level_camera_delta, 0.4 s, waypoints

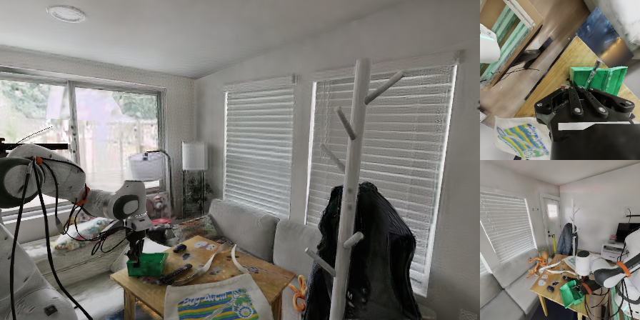R -406 565 949, 0 100 0, -5 0 100, 3. Camera 622, 0 13 99, 100 -3 0

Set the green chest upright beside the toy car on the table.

R502501500500501500497
